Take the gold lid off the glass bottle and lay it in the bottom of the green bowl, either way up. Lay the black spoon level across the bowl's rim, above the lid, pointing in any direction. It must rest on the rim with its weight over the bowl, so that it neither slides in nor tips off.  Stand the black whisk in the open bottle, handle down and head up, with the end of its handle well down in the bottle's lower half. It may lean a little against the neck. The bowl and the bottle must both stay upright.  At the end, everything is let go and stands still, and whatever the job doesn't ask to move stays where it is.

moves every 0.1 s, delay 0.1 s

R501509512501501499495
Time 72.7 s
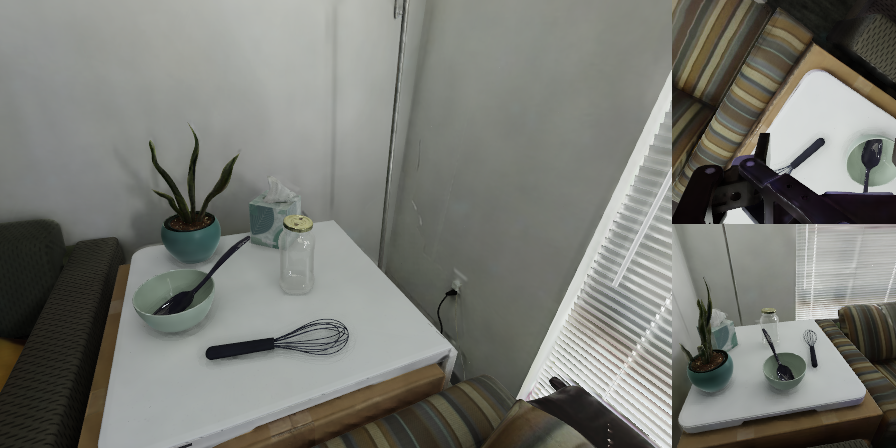C527 R425519306504600500417503555088e361440204

R502519524503502498495
R502528534504502497500
R500525528503502498500
R499527530503503498495
R500527533504504498495
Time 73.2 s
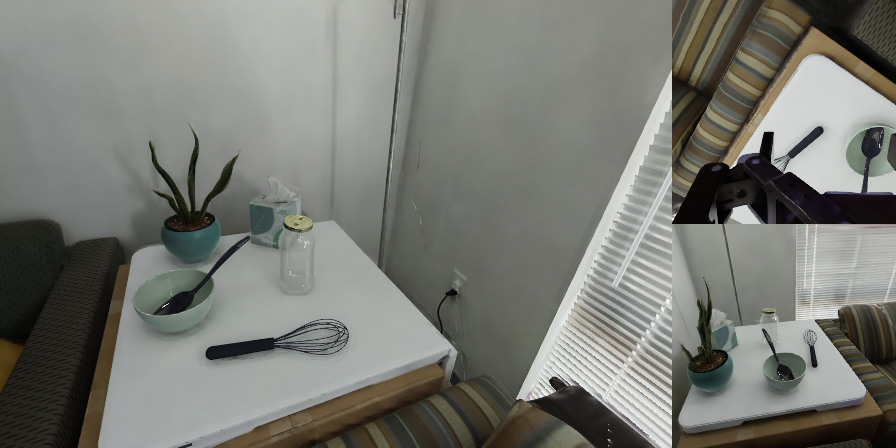C527 R426525314507600503417504556083e364438208

R501529538505504497500
R500523529503503498500
R500525530503503499495
R501526532504504498495
R502528537505504497500
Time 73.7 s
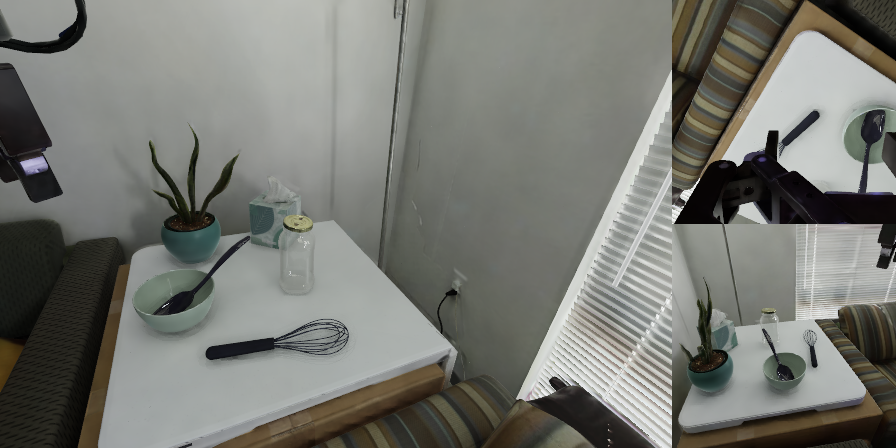C527 R427534325510599507419504558075e368436217

R501522529504503498500
R502524530503503498495
R504525532503504497495
R505527538504504496500
R504521531503503497500
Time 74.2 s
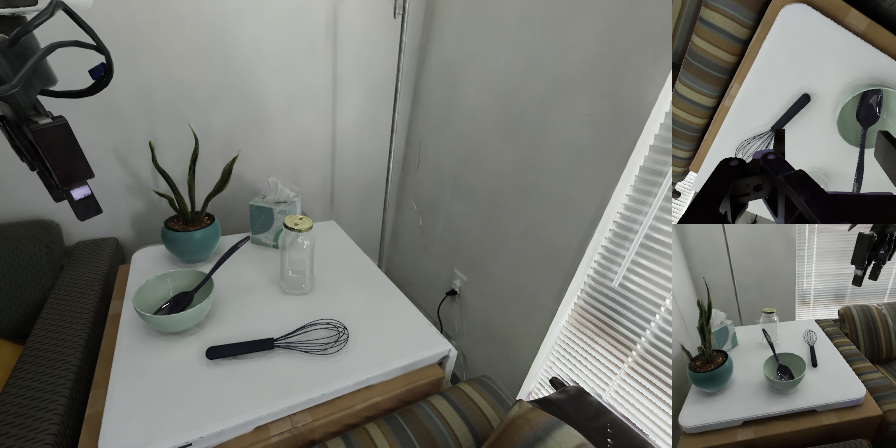C527 R427543336513598513421502561068e373435227

R505523532503503497495
R507524535503503496495
R508526539504504496500
R507521531503503497500
R507524533503503497495
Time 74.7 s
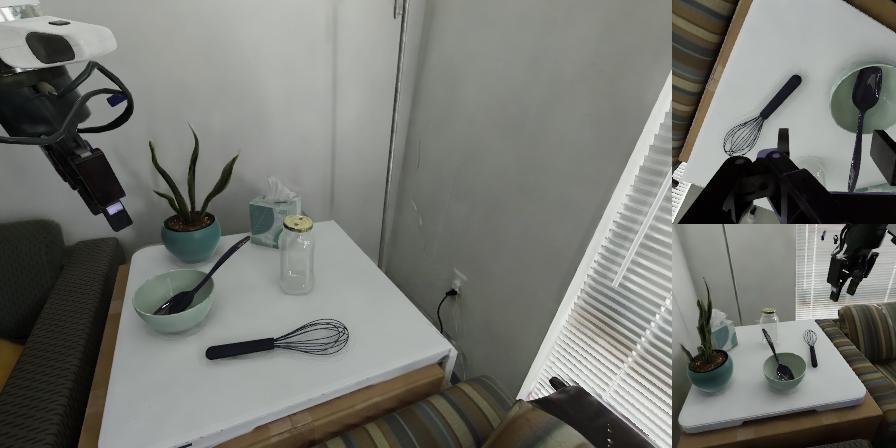C527 R427552347517597517422503563063e379435239

R509525535503503497495
R509527540504504496500
R507522532503503498500
R506524534504503498495
R507525536504503497495
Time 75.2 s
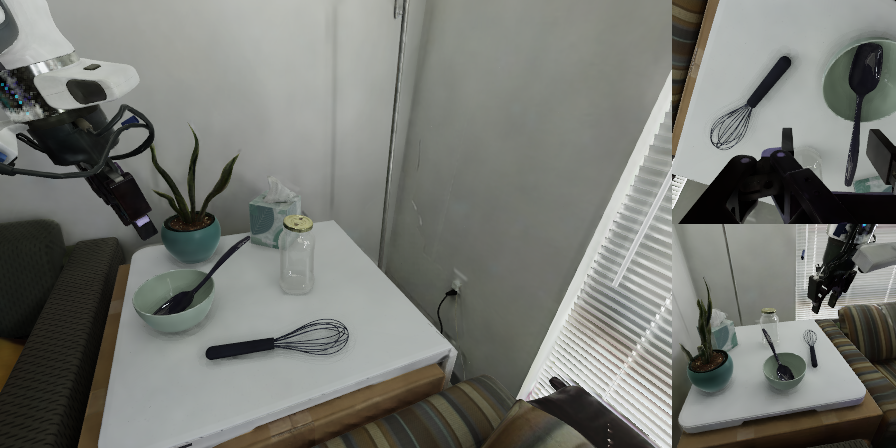C527 R429561358521596520424503565058e385438251

R507528541505504497500
R505523533503503498500
R505525535504503498495
R507526537504503497495
R507528541505504496500
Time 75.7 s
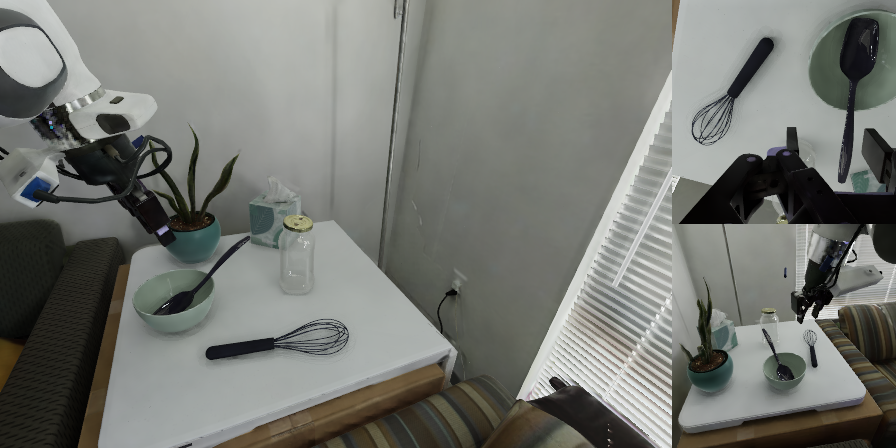C527 R430570369524594524426502567050e392443262

R506523533504503497500
R506525535504503497495
R507526537504503497495
R508527539505503496500
R507523533504502497500
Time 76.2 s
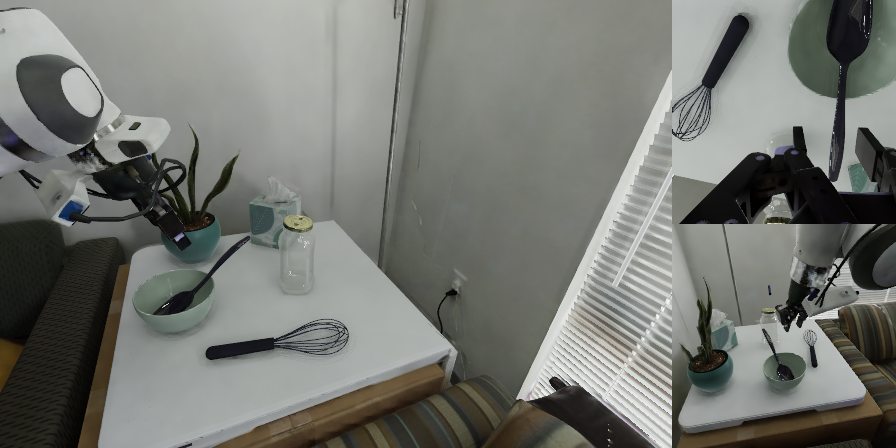C527 R430579381528592527429501570043e394450274

R506522531503502497495
R507519527503502497495
R507515525503502497500
R506513522503502497500
R505512519503501497500
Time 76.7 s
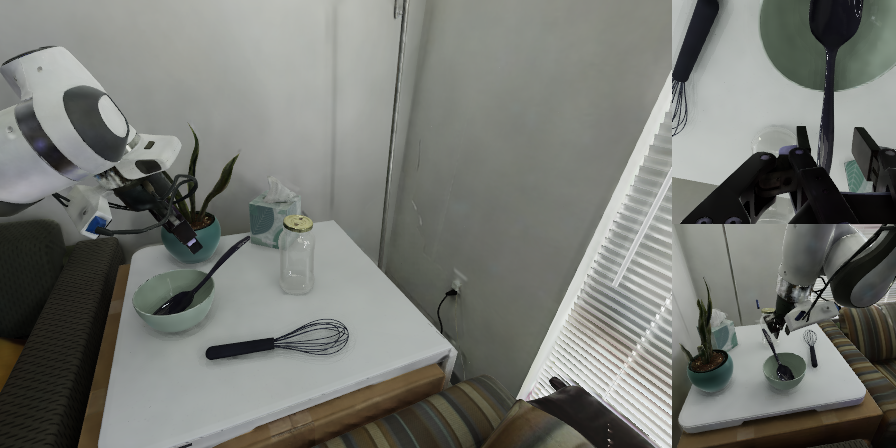C527 R431586390531591529430501572038e395458283

R505510516503501498500
R505508514502501498500
R505507512
R505507512
R504507511502501498500
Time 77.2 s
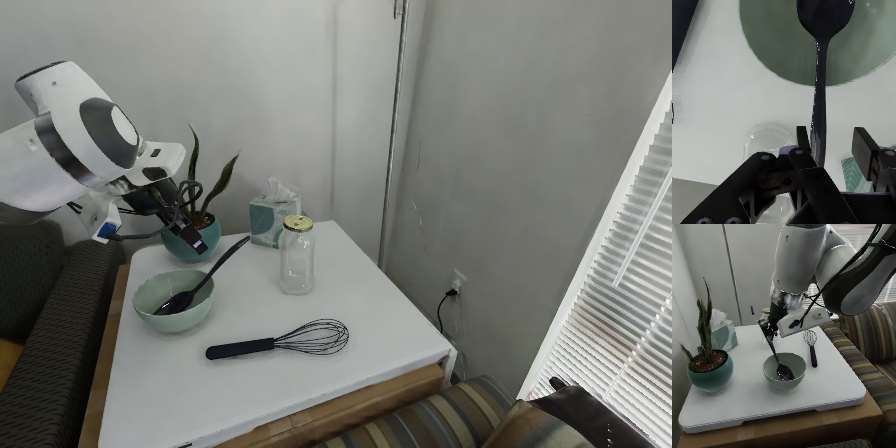C527 R432589394532590531431500572038e394462287

R504506509
R503504506
R503502504
R503501503
R503500503
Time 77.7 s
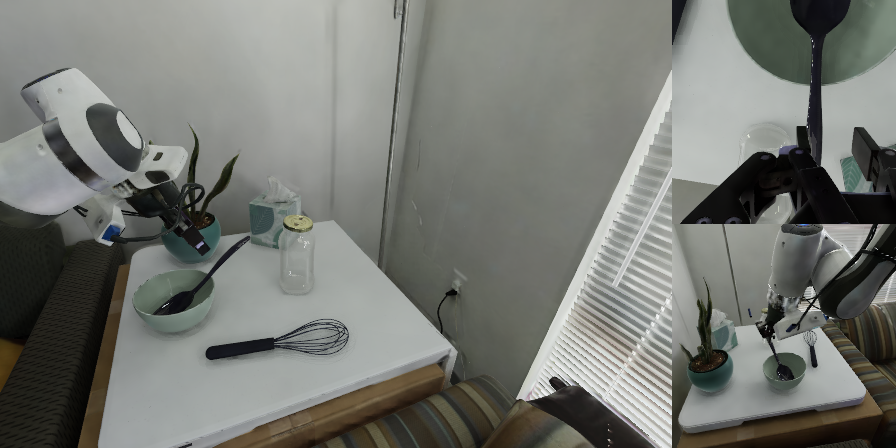C527 R432591396533589531431500573038e394463289

R503500502
R503501502
R501501501
hold
hold
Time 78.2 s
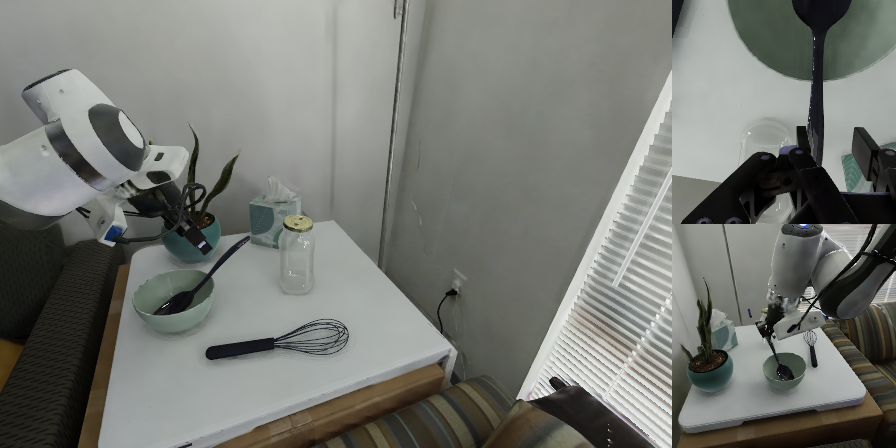C527 R433591397534589532431500573038e394464289

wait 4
R505511503
R510523507
R513530510
R514534512
R512530512
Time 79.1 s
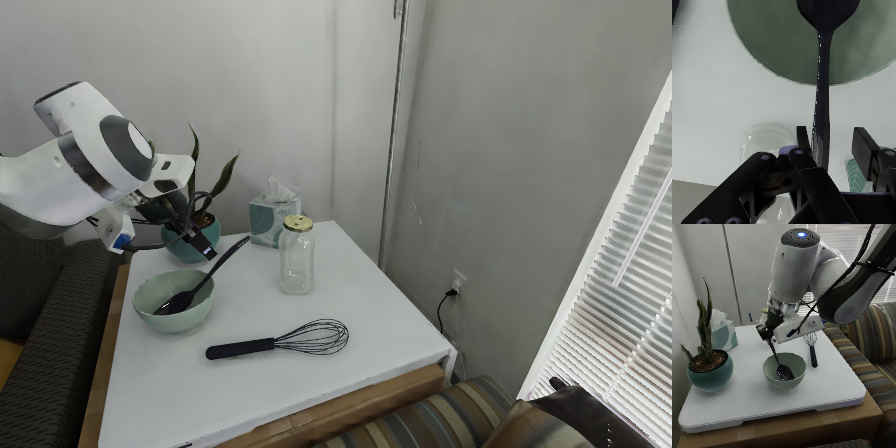C527 R435596398534589532432500573038e395467292

R510523511
R507515509
R506509507
R504504505
R503502503
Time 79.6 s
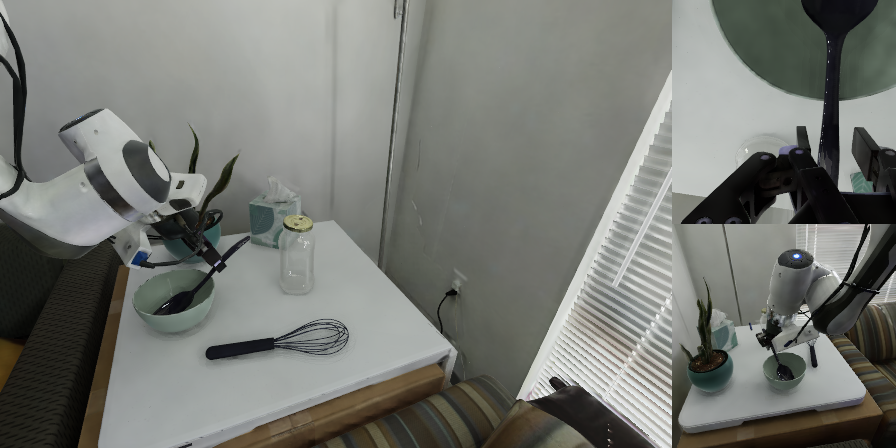C527 R438603400534588532431501573038e396474296

R502501502500500501487
R502501501500500501487
R501501500500500501490
hold
hold
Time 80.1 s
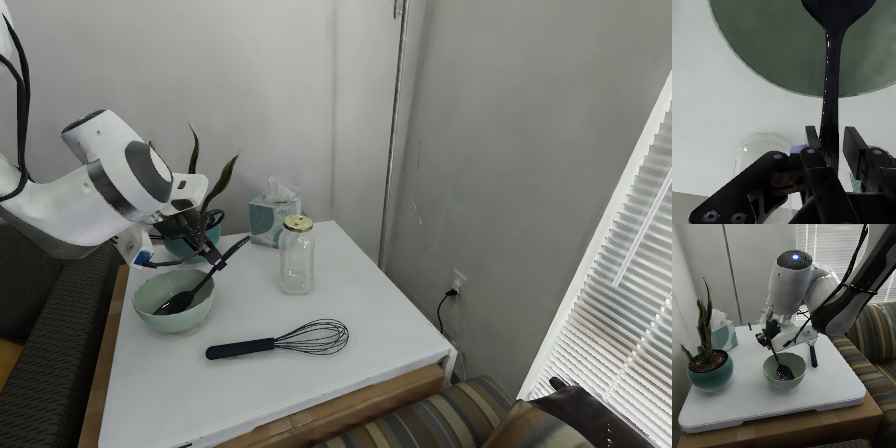C527 R438603401534588532431501573025e396475297

hold
hold
hold
hold
hold
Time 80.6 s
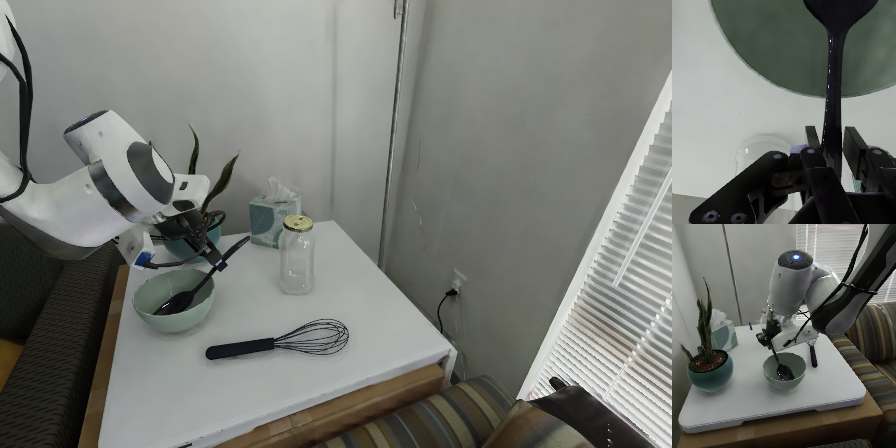C527 R439604401534589532432500573025e397475296

R500500501500499500476
R500500500500499500476
R501500500500499499479
R501500500500500499484
R501500500500500499485
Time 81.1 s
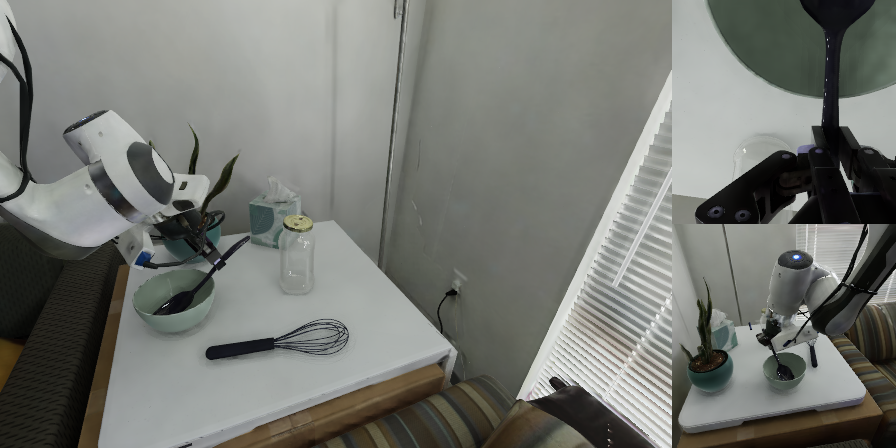C527 R438604401534589532431500573016e398475296

R501500500500500500485
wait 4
R502495500
R503489501498500501490
R504479503494500506490
R505469503489501511490
R505460503486501514490
R505454503484500516490
R501465500488499512490
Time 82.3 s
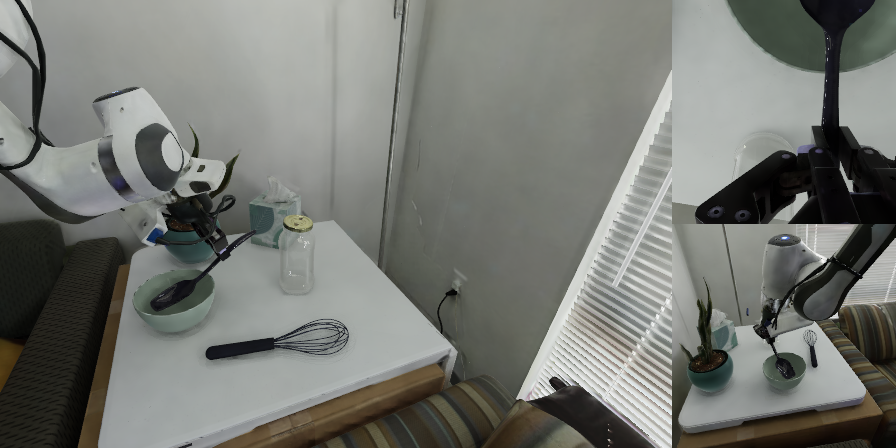C527 R441597403525594524432500573016e404474293

R496478499493499507490
R492492497496500504490
R490499494496500502490
R491500494497500502490
R493498495497501502490
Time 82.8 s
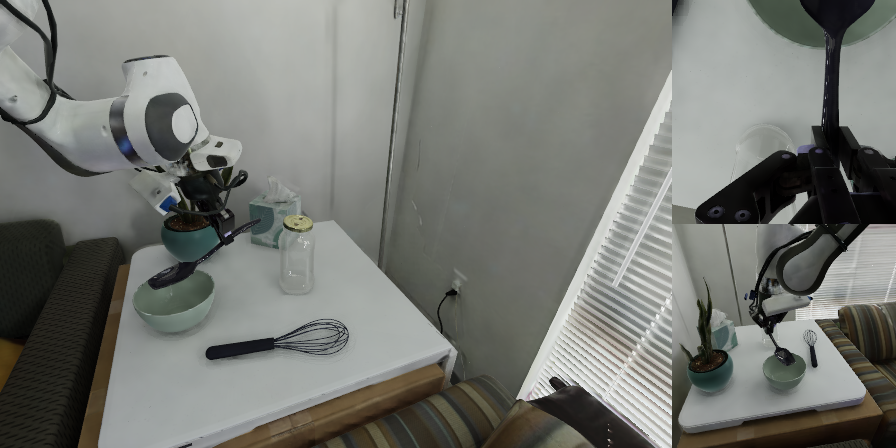C527 R442591404518597518431499572016e409473291

R495498496
R498497497
R500496498
R502496498
R502497499
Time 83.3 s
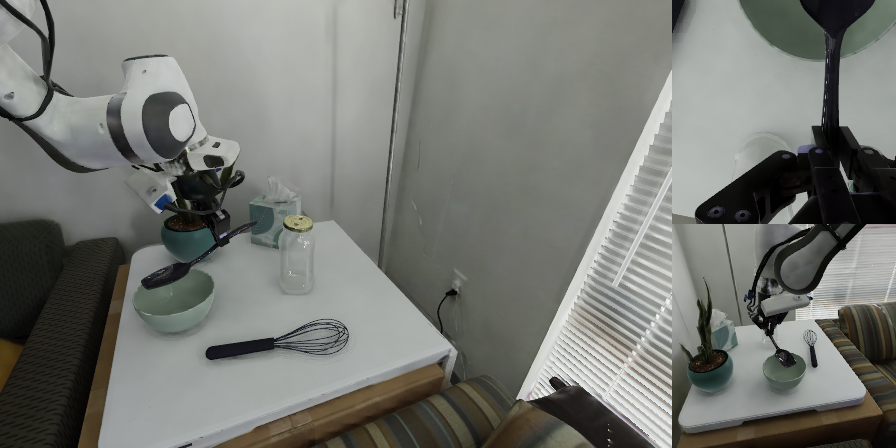C527 R440591403517597516431500573016e409473291

R501497499
R500498499
hold
hold
hold
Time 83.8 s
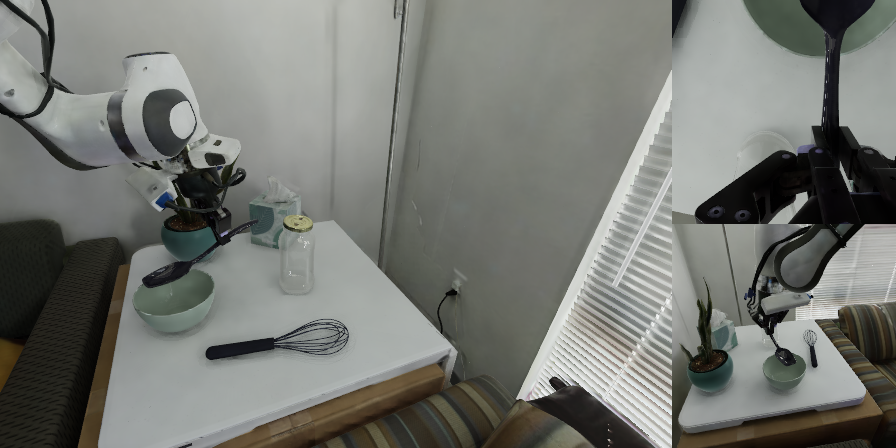C527 R441590403517597516432500573016e409473290

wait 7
R505505486499502502490
R511509473498504503490
R518512462497506505490
R517509467498505504490
R517508466498505505490
R515507465498506505490
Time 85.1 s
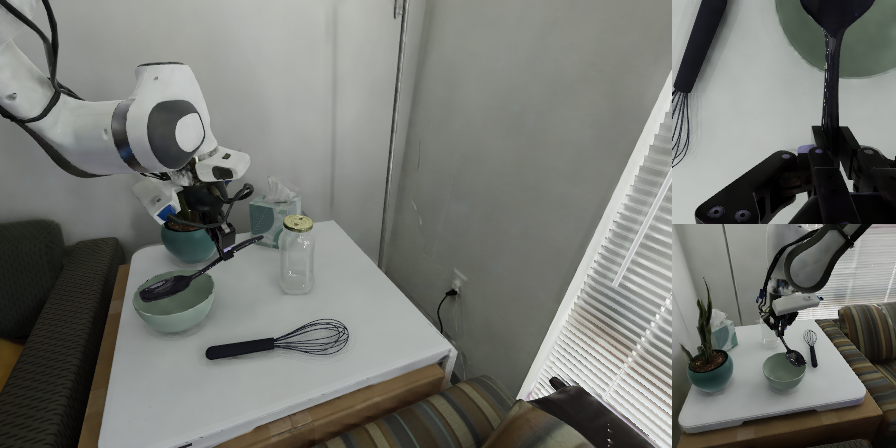C527 R445594393513599511436500577016e411471287

R515508462498506506490
R511506470499505505490
R512505468499505505490
R513505467499506505490
R515505462498507506490
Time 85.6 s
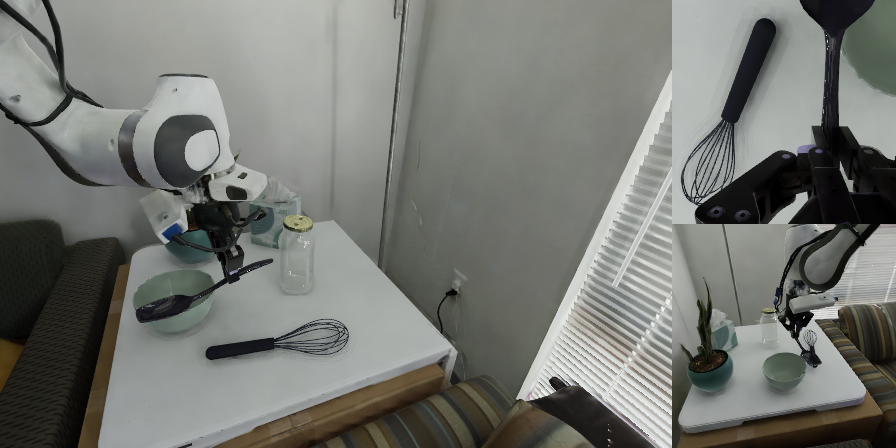C527 R451598380507600505442500581016e415468283

R513503470499505505490
R514505469499505505490
R514506467498506505490
R515509463498507506490
R512506471498506505490
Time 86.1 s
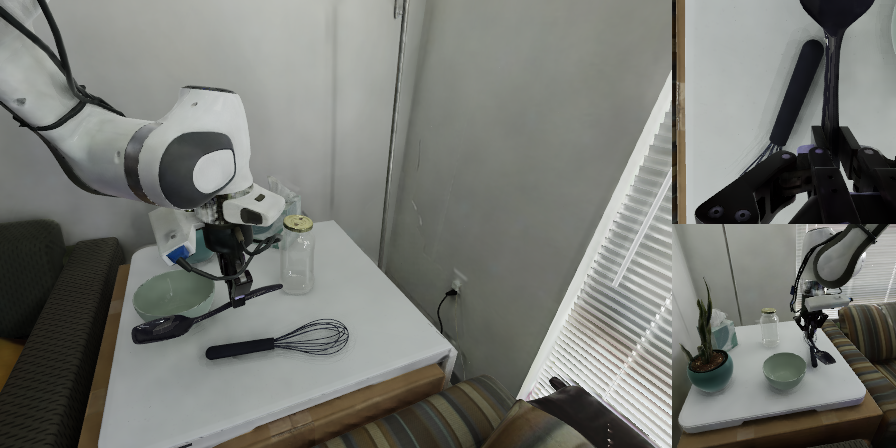C527 R457601367500600502448499586016e419466278

R513510471498506505490
R513513470498506505490
R514517467497507506490
R512515475498505505490
R512523480498505504490
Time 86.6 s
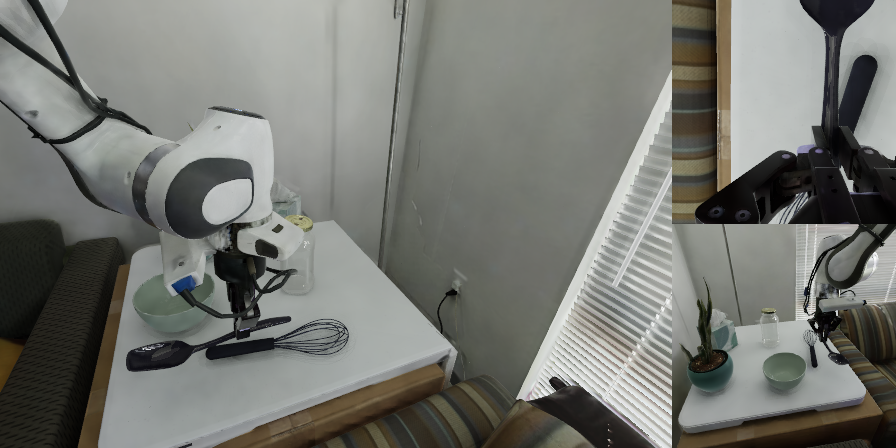C527 R462606354493600498456499590016e423466274

R511529486499504503490
R509533489499504503490
R509531493500503502490
R510529499
R511525505
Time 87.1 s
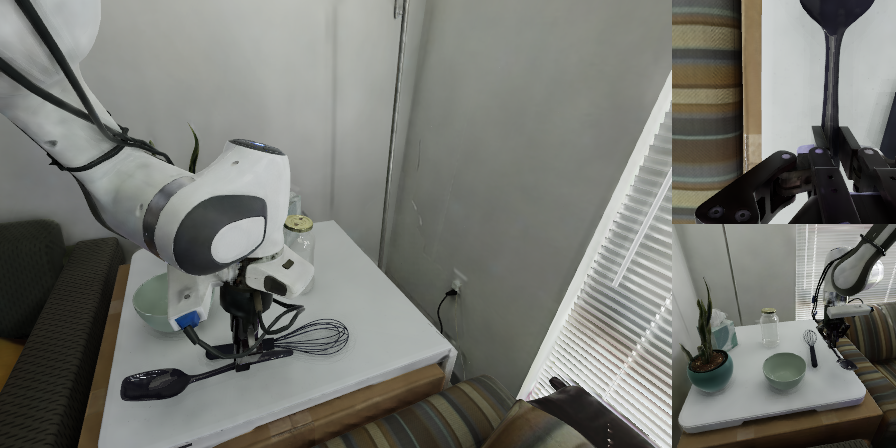C527 R463614345488599495460500591016e427469273

R511523509
R511520510
R511518511
R511517510
R512517510
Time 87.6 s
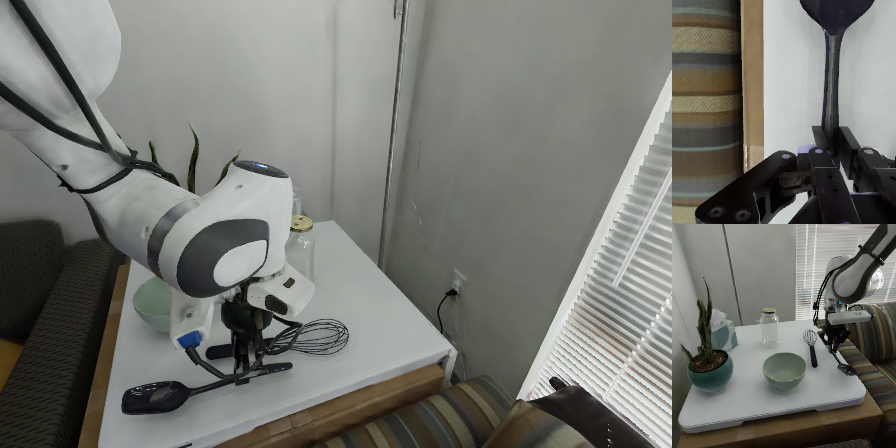C527 R463619344487599495460499592016e429473274

R512517510
R512516510
R511515511
R511512511501500497521
R511510510501500497521
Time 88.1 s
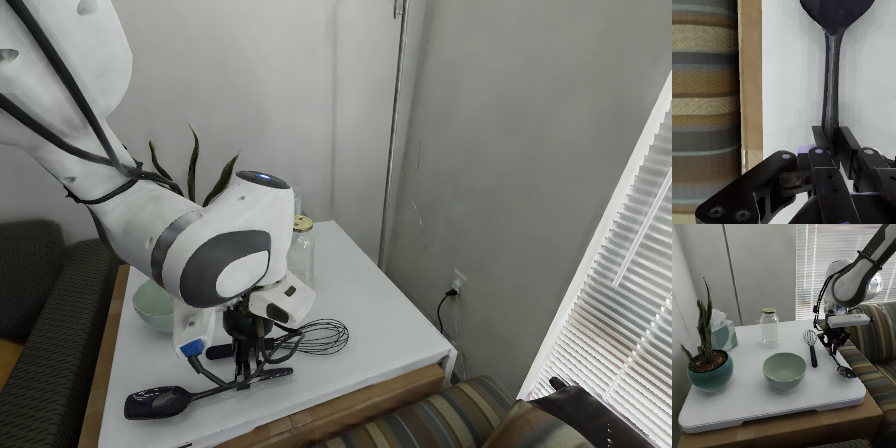C527 R463622344486599495461499592016e430475275

R511508510501500497520
R511508509501500497512
R511508509
R509508508
R506507506
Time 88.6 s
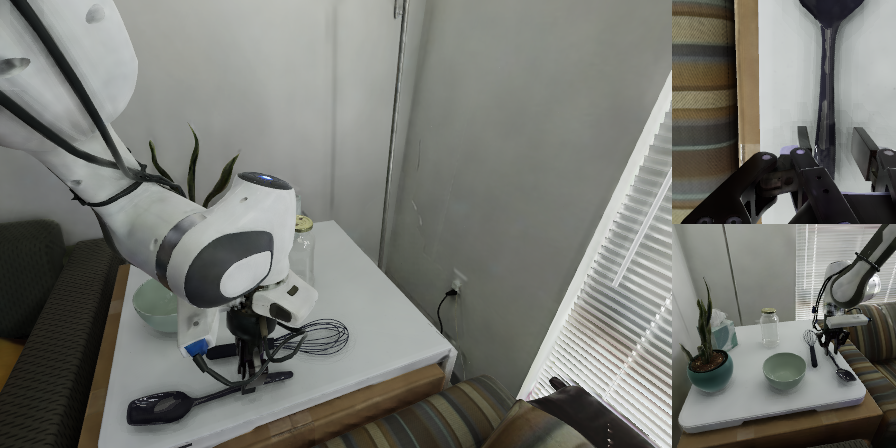C527 R465623346487599496461499592037e430476276

R503505503
R502502501
hold
R501498498
R500497498
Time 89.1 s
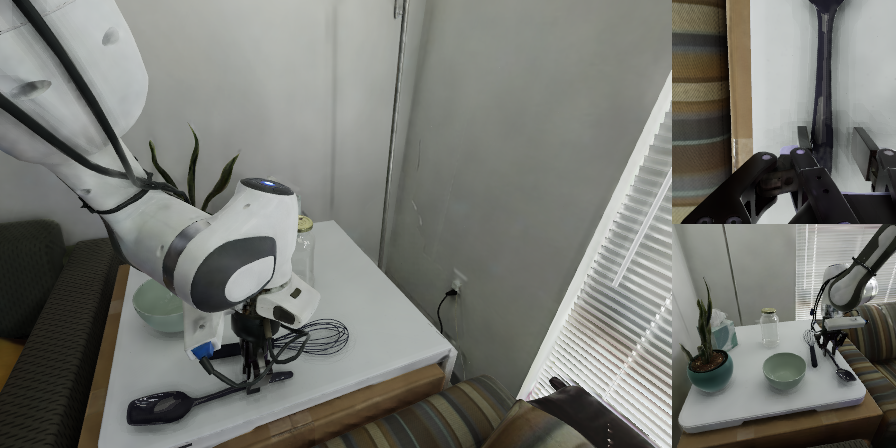C527 R466625347488599496460499592037e431478277

R499498498
R499498498
R499498498
R499498498
R499498498
R499498498
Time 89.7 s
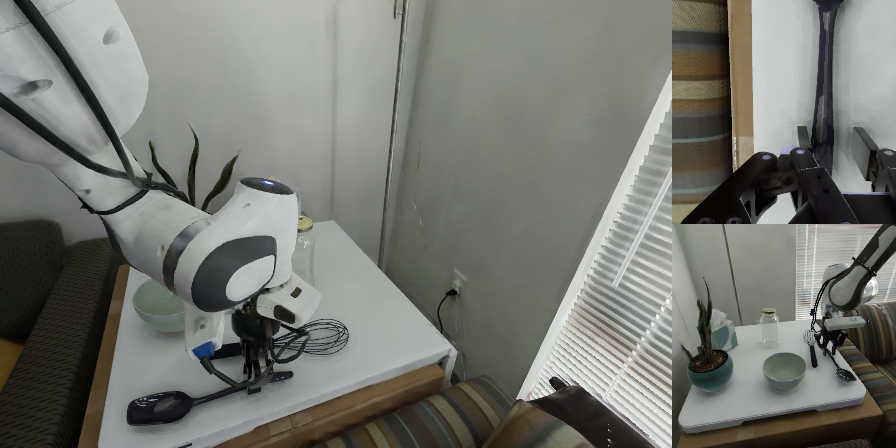C527 R466625347489599496460499592037e431478277

R499498498
R499498498
R499498498
R498498498
R498498498
R498499498
hold
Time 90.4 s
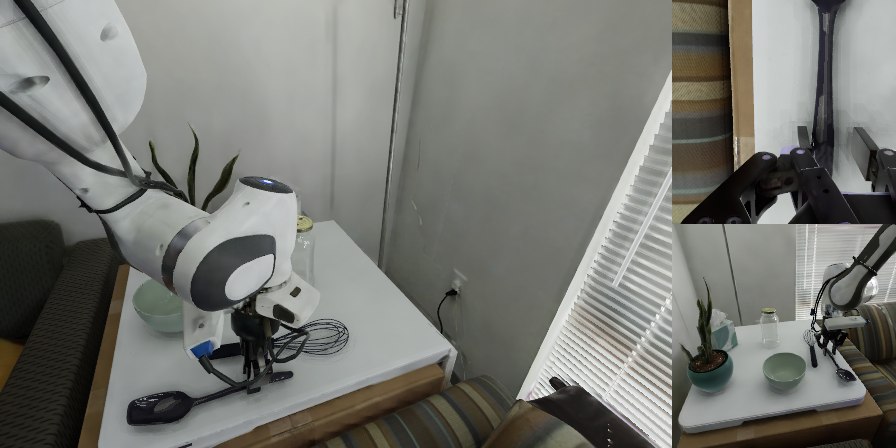C527 R466625347489599496461499592037e430478277

hold
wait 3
R500489501
R500479501
R500457503
R498440503500500500500
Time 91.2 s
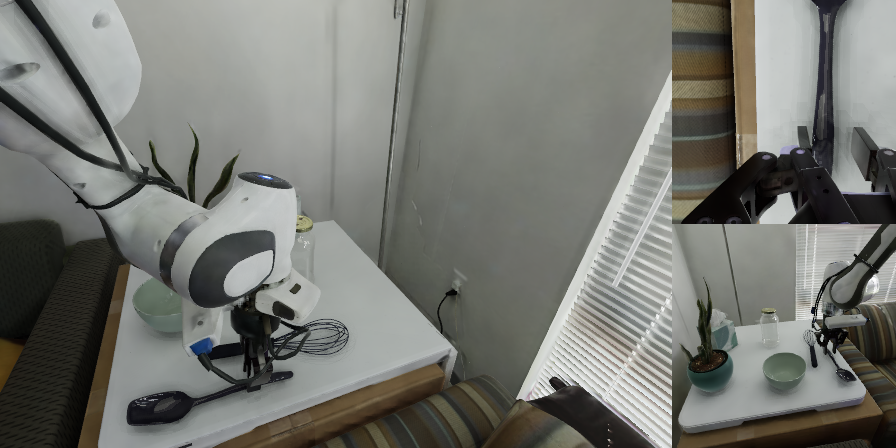C527 R467622347490599497460499592037e429475276

R498432514501500497506
R498431524502501495506
R497446533502501494514
R496461538502501494509
R497474541502500494507
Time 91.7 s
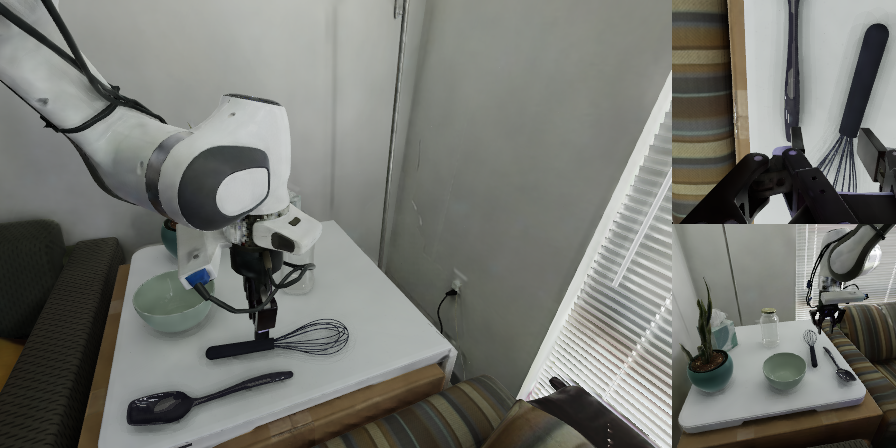C527 R469599355497600500460498592049e423465273

R503482544501500494507
R508485546501500494507
R511486548500500493505
R512488550501500493507
R512490552501500493507
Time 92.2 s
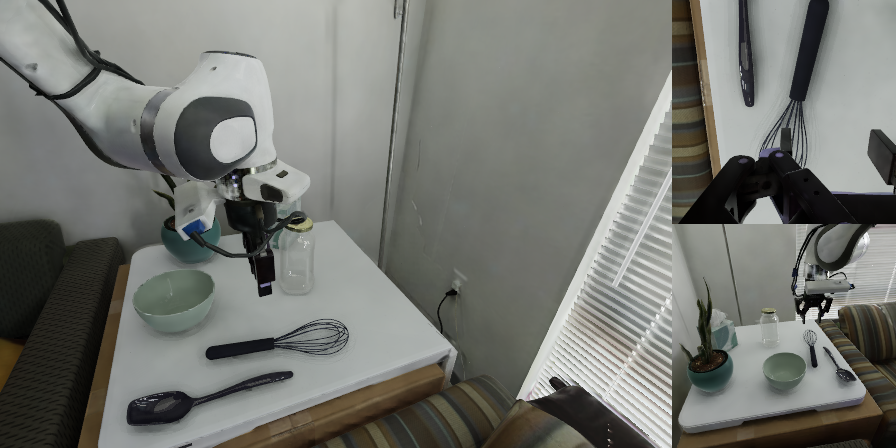C527 R468589370506600505460498592060e418464276

R512492553501501493507
R512492553500501493507
R512492554500500493507
R512492554500500493505
R512492555501500493509
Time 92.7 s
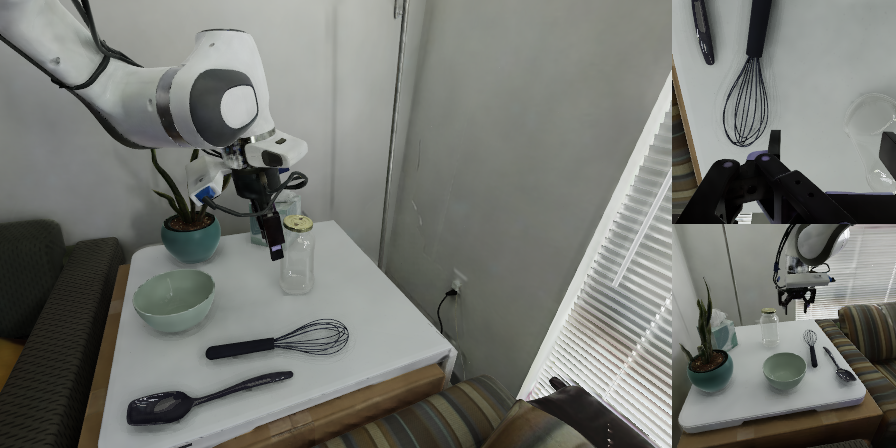C527 R470582387515599508460498592074e415469283

R512493555501500493509
R512494552501500493507
R510498541500501495500
R509500536500501495505
R508501532499500496505
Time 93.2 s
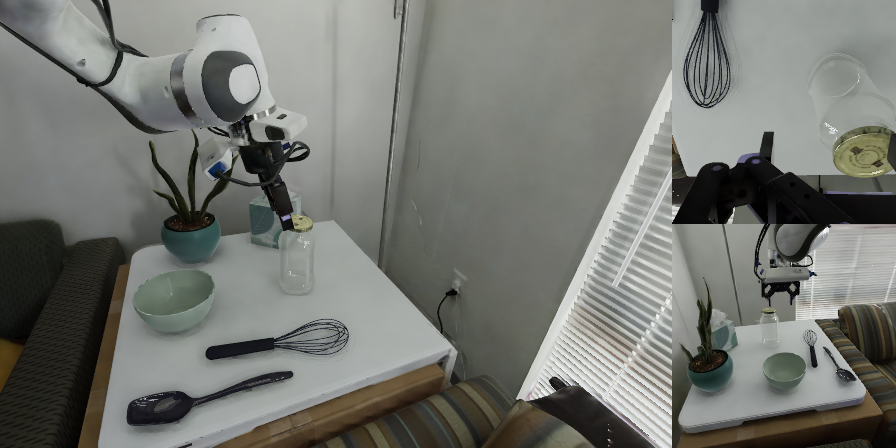C527 R473576402522597511460498592084e413476290

R507501529499500496500
R505502527499500497500
R504503523499500497500
R503504520
R503504518499500497500
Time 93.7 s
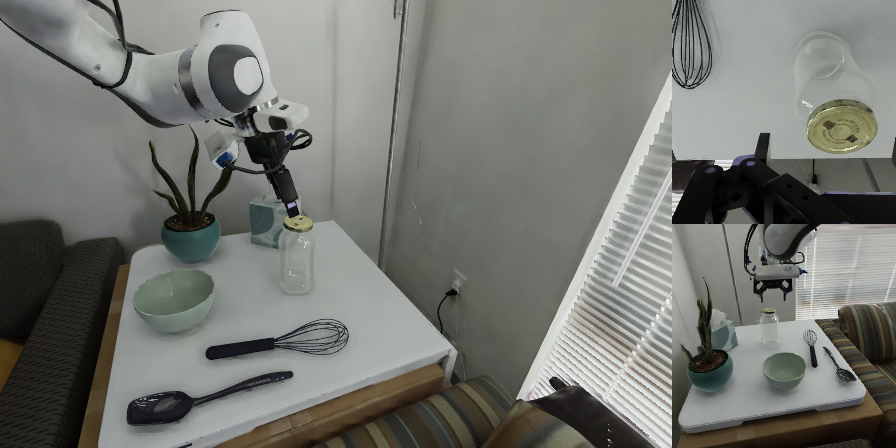C527 R475574410526596513461498592088e413483294

R502505517
R501505516
R500505515499500498500
R500506512
R500507509
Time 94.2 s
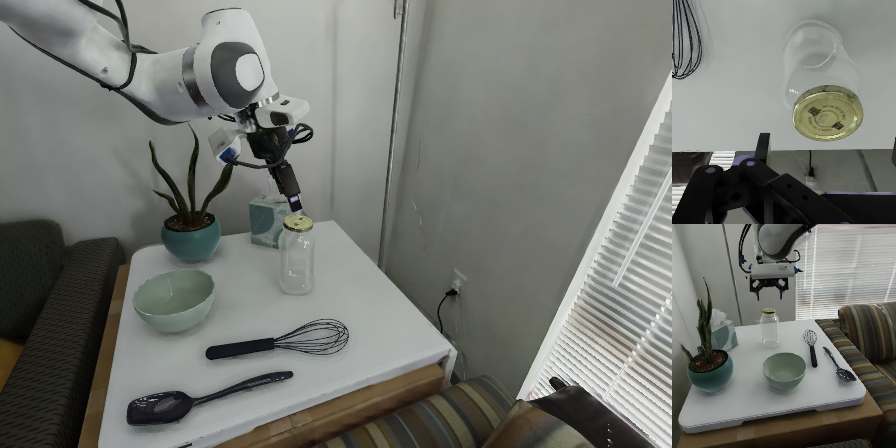C527 R476572414527595513461498592088e412487296

R499508507
R499508505
R498508505
R498508504
R498506505
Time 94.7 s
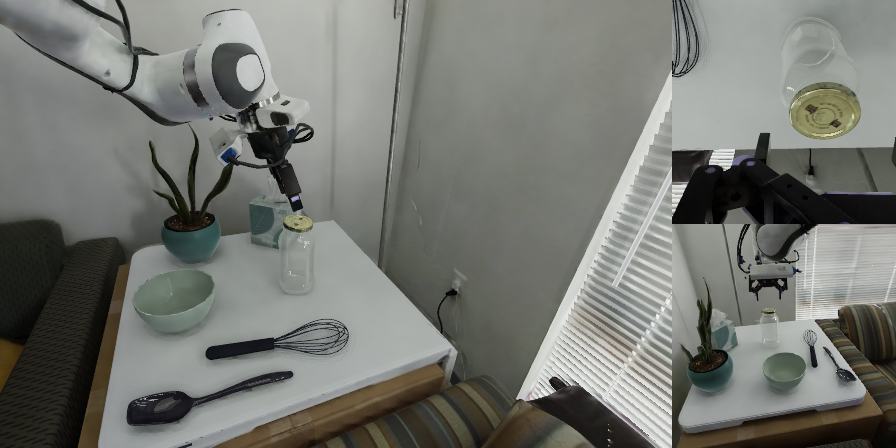C527 R476573414528595513461499592088e412489297

R499503505
R501500504
R502498502
R502497500
R501498499
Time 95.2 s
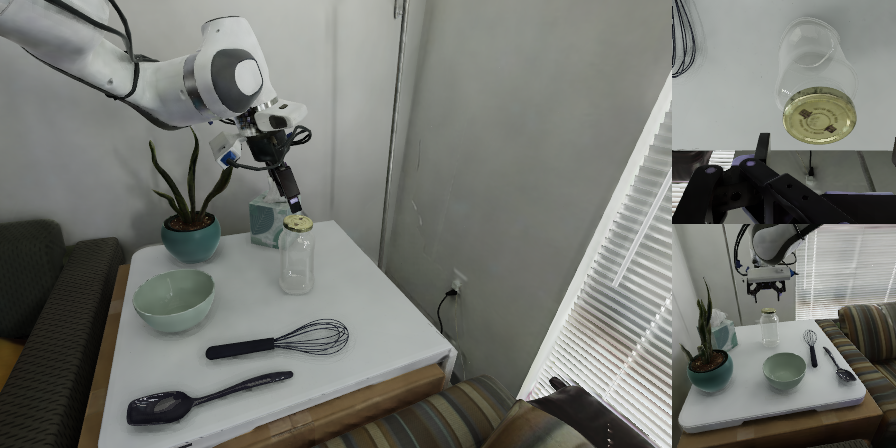C527 R476575416529595512461500592088e411492299

hold
R498501498
R498501498
R498501498
R498501498
R498501498
R498501498
R498501498
hold
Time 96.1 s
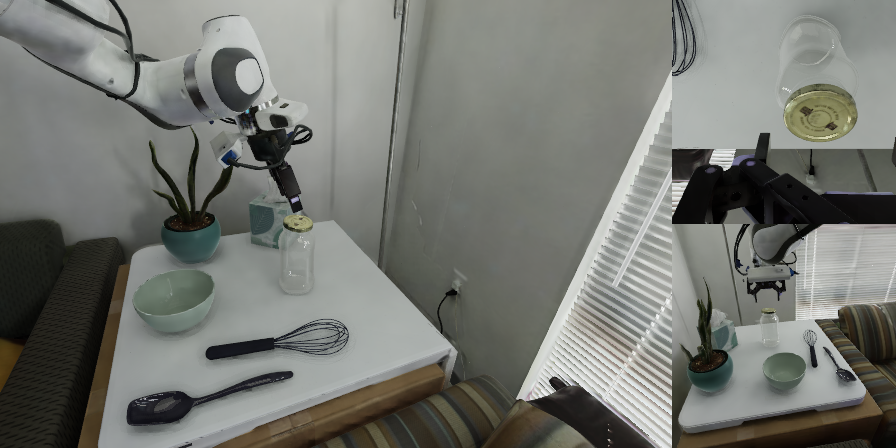C527 R476574416529595512461500592088e411492299

hold
R499498500
R499497500
R499497500
R499498500
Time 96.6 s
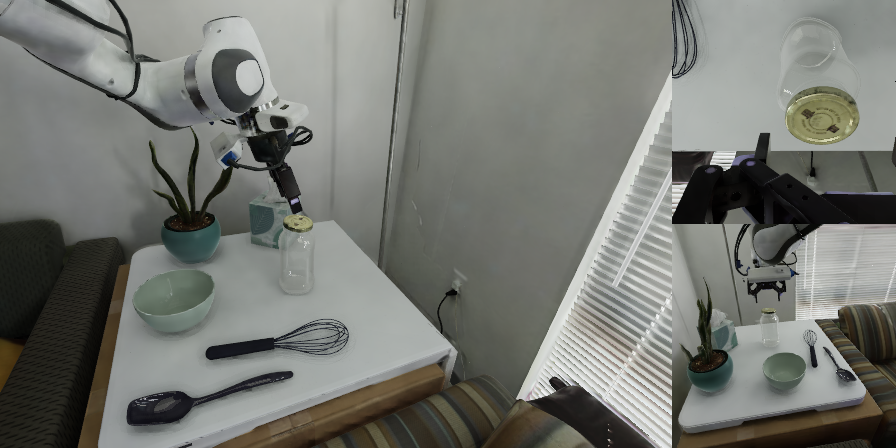C527 R476575416529595512461500592088e412492299

hold
hold
hold
hold
hold
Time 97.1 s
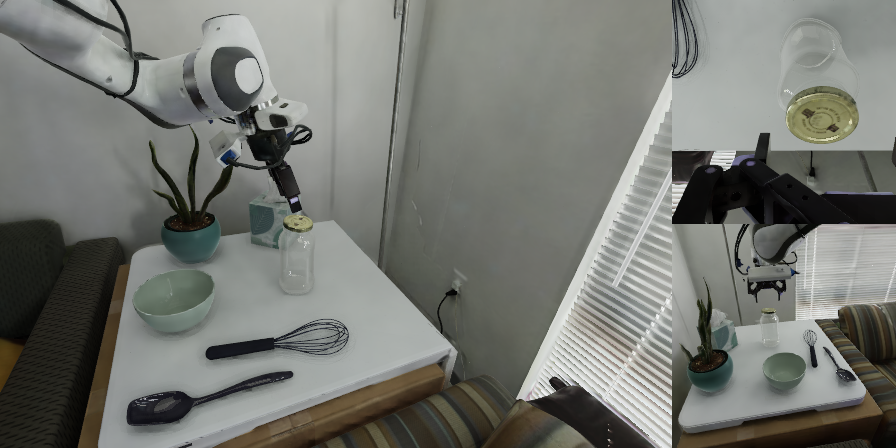C527 R476574415529595512461500592088e412491299

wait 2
R503511502
R507523503
R509532504
R512537506
R512532508
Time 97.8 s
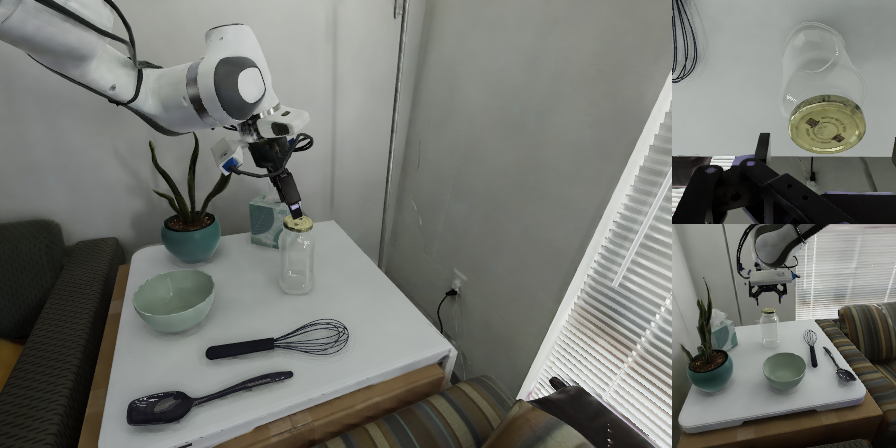C527 R476579415528595511461500592088e412493299

R511525510
R510516511
R508511511
R507507510
R506505508
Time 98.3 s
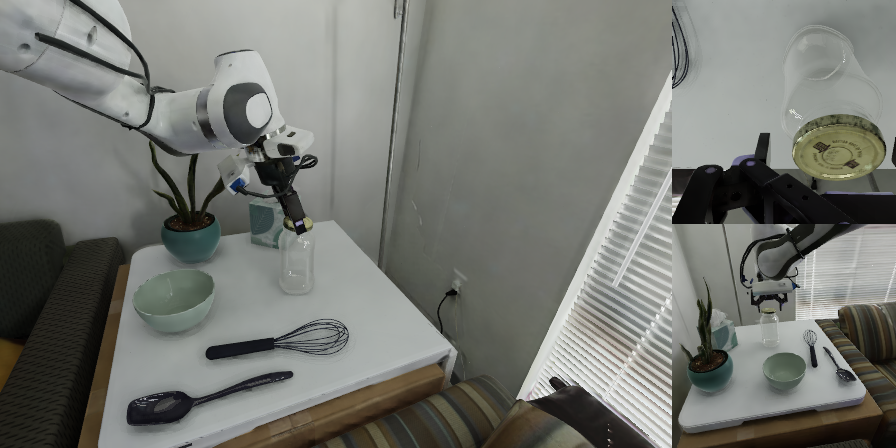C527 R478587415527596512461500592088e414499300

R505504507500500498485
R505504507500500498485
R504504506500500498488
R504504506
R503502505
